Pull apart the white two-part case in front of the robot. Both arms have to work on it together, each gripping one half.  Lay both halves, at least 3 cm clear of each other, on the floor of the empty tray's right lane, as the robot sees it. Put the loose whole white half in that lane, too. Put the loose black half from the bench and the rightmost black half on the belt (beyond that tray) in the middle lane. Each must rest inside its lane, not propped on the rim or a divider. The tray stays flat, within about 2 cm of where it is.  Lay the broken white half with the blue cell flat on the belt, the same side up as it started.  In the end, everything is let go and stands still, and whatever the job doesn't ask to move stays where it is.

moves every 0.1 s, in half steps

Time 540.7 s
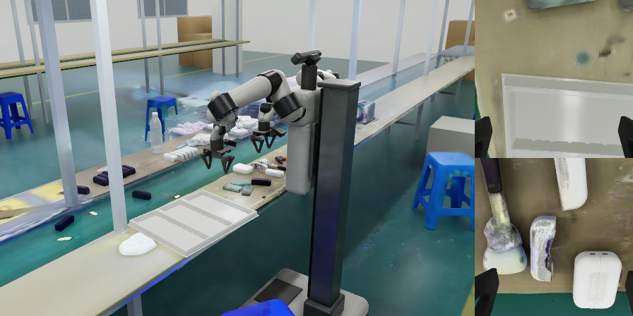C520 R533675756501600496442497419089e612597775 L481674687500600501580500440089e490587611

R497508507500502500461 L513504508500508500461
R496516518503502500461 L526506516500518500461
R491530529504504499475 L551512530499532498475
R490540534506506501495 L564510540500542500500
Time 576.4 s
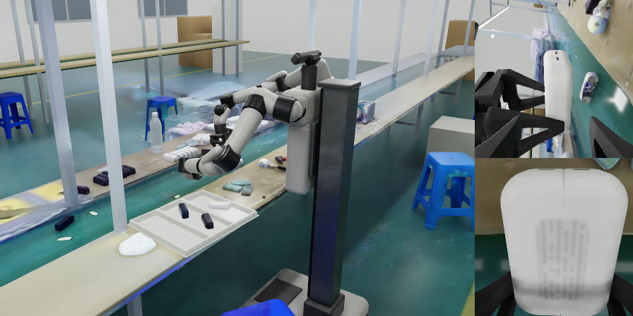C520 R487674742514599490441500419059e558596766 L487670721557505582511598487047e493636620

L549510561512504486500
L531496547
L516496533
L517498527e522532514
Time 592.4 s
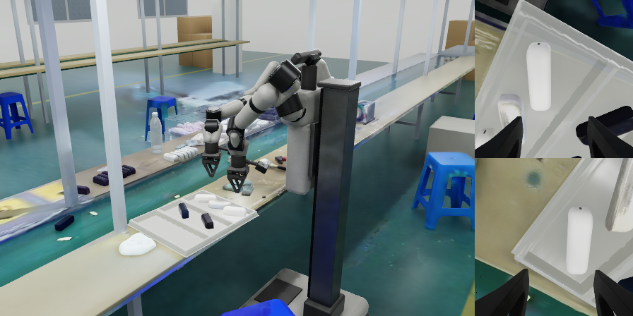C520 R476674676500600500492500400045e532605739 L503674636500600501479501402045e537559591

hold
hold
hold
hold
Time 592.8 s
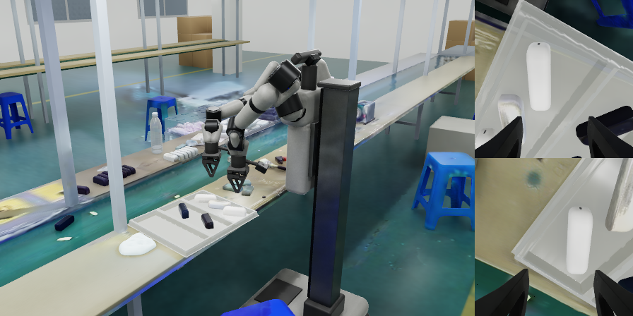C520 R476674676500600500492500400045e532605739 L503674636500600501479501402045e537559591

hold
hold
hold
hold
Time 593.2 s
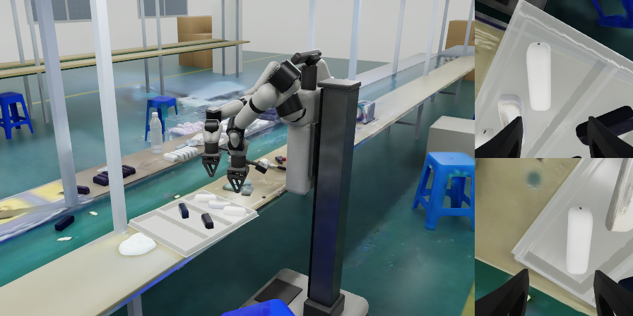C520 R476674676500600500492500400045e532605739 L503674636500600501479501402045e537559591

hold
hold
hold
hold
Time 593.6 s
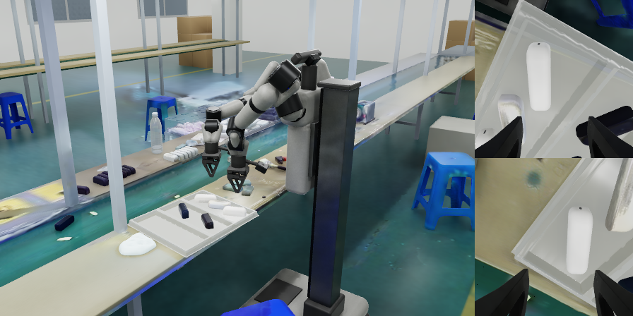C520 R476674676500600500492500400045e532605739 L503674636500600501479501402045e537559591

done
